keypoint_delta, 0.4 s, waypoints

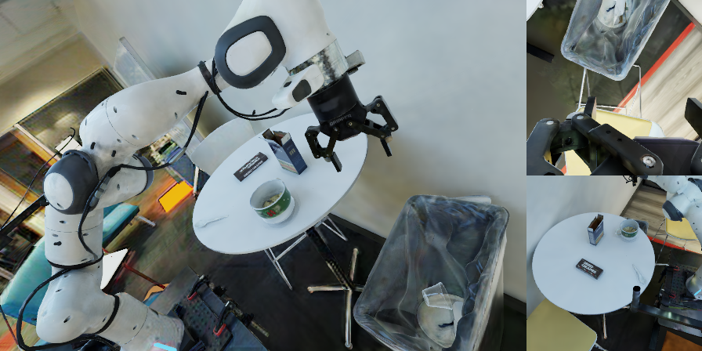R 34 320 407, 4 99 -15, 95 -8 -29, 88. Camera 509, -29 50 81, 86 50 0

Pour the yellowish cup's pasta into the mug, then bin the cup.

R477482501497496501489504504
